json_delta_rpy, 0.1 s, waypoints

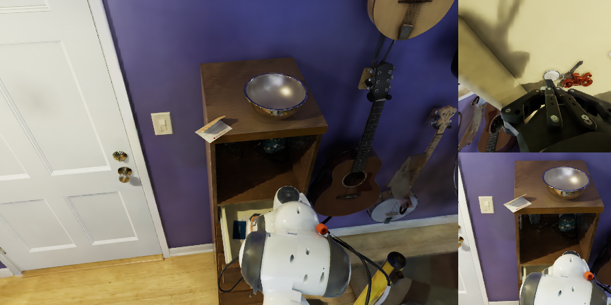R 542 -155 122, 30 -13 -95, 42 91 1, 0. Camera -172 119 1278, 70 -5 -71, -7 -100 0

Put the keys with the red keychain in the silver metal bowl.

{"arm": {"position": {"x": -33.2, "y": 11.7, "z": -10.7}, "rotation": {"roll": 1.2, "pitch": 4.3, "yaw": 1.1}}}
